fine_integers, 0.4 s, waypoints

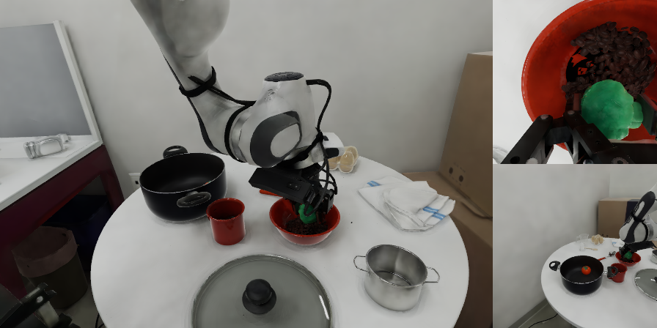R 658 -185 44, 18 -8 -98, 22 97 -4, 58. Camera 141 -357 456, 75 49 -44, 51 -86 -8
65802,-18454,4424,3229,29291,-955,5761

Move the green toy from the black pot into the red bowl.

66963,-18539,3573,3329,28864,-931,7187
